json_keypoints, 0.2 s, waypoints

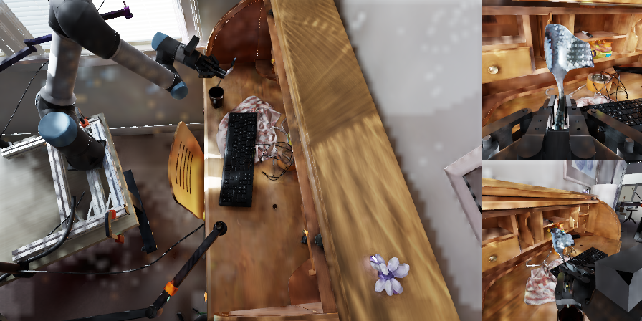R 608 243 218, 87 -42 -28, -43 -90 0, 11. Camera 624 -592 1030, 4 46 -89, 100 -8 0
{"arm": {"points": [504.2, 293.1, 251.2, 614.8, 256.9, 217.9, 601.3, 229.1, 217.8]}}

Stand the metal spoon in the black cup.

{"arm": {"points": [503.9, 299.7, 256.0, 612.5, 259.9, 222.6, 604.0, 241.7, 222.6]}}
